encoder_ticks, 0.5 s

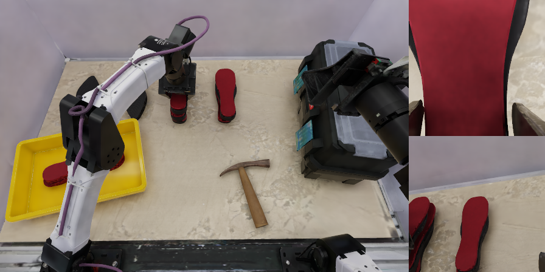R joints 9 47 60 -19 -1 17, 301 -243 376, 98 17 -12, 12 -95 -29, 90. L joints -28 140 134 -59 -12 -23, 494 72 94, 44 -1 -90, -3 -100 -1, 59. Camera 0 -7 694, 49 -1 -87, -1 -100 0
2154,2579,2727,1828,2040,2244,90,1731,3641,3574,1371,1911,1786,59

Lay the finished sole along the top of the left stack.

2154,2579,2727,1828,2040,2244,90,1742,3655,3602,1375,1916,1787,19
